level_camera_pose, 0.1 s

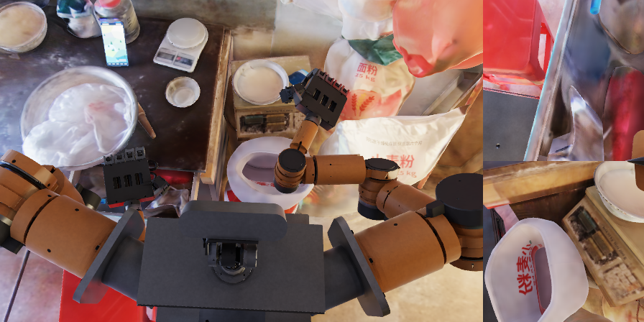R 194 1100 646, -47 84 28, -83 -32 -45, 74, tips -94 -69 153, -120 -145 155, -97 -166 153, -37 -90 43, -18 -109 36. L -290 1176 395, 6 99 13, -76 -4 65, 60, tips -92 70 152, -117 141 151, -85 151 150, -36 90 43, -18 109 35. Camera 1214, 1 94 35, 100 -1 0
R548775411453584528417468455074t500500500i500500500m500500500r500500500l500500500 L427794349506599513424496565060t500500500i500500500m500500500r500500500l500500500

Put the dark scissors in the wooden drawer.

R548775411453584528417468455073m500499500r500500501 L417799343500600508421495561058t500499501r500500501
